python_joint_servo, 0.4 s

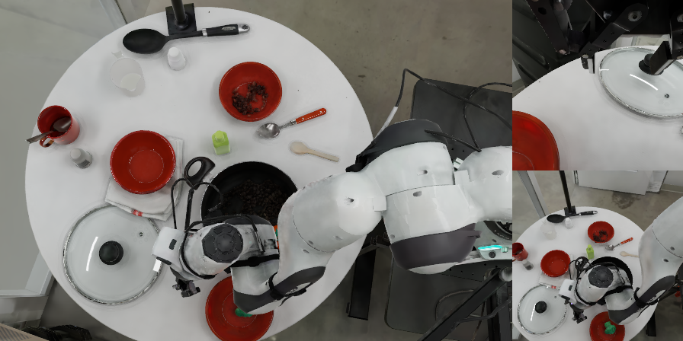R joints 15 51 4 -103 -2 179 -16, 685 242 127, 37 17 -91, 56 -83 7, 71. Camera 500 254 1437, 3 -21 -98, -98 -18 1
arm.servo_j([0.257, 0.896, 0.070, -1.806, -0.041, 3.119, -0.273])
arm.gripper.move(0.071)

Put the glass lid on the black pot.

arm.servo_j([0.257, 1.094, 0.037, -1.516, 0.038, 3.192, -0.174])
arm.gripper.move(0.070)
